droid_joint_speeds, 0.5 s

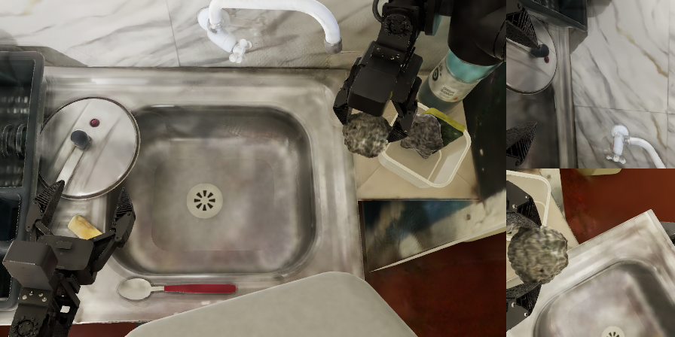R joints -109 -35 127 -76 -22 -30 80, 448 -213 279, -27 -2 -96, 47 87 -15, 67. L joints 47 8 8 -148 10 25 -4, 369 232 269, 94 -13 -30, -14 -99 0, 92. Camera 150 15 992, 31 -5 -95, -2 -100 4

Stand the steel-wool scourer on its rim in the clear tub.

[-0.42, -0.13, 0.11, -0.58, 0.48, 0.49, -0.06, 0.35, 0.00, 0.00, 0.00, 0.00, 0.00, 0.00, 0.00, 0.00]
